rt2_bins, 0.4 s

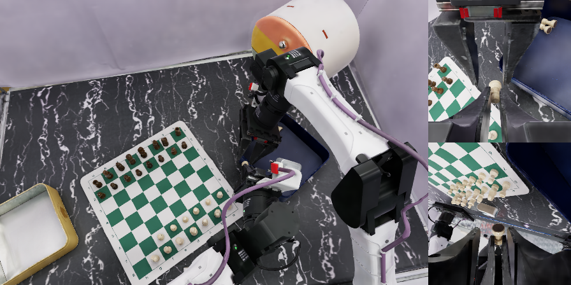R 365 -116 131, -21 43 -88, -29 -89 -36, 32. L 326 -113 142, 94 -24 -25, -32 -88 -34, 10. Camera 144 2 754, 39 -7 -92, -18 -98 0

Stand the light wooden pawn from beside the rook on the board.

0 164 106 125 128 51 155 75 95 186 112 123 193 137 255
